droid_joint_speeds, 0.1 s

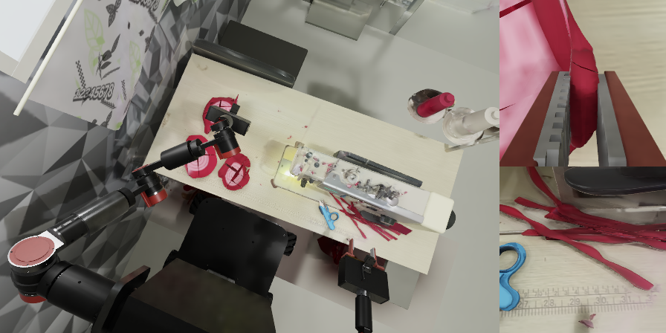R joints 67 -69 -71 -135 28 64 2, 316 -403 139, 78 1 -63, 0 -100 -1, 70. L joints -129 -101 135 -72 -1 95 -43, 576 194 104, 38 9 -92, -1 -100 -10, 9. Camera 313 15 1044, 12 5 -99, 39 -92 0

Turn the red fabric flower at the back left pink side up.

[0.00, 0.00, 0.00, 0.00, 0.00, 0.00, 0.00, 0.00, 0.04, -0.15, 0.08, 0.39, 0.11, -0.32, -0.13, 1.00]
